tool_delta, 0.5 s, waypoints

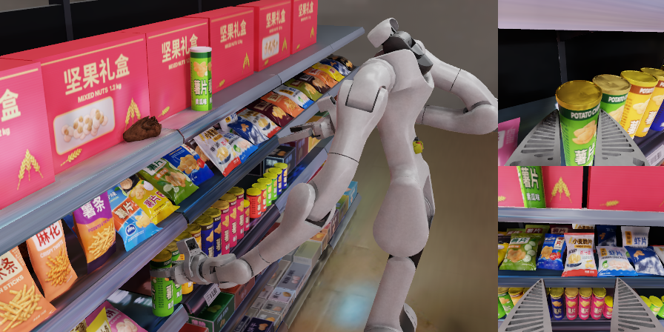R 135 621 2022, -87 34 36, 37 -3 93, 119. L -275 958 1671, -64 38 67, 73 1 68, 68. Camera 785, 0 34 94, 100 0 0

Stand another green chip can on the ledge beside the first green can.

L509499496500500500495
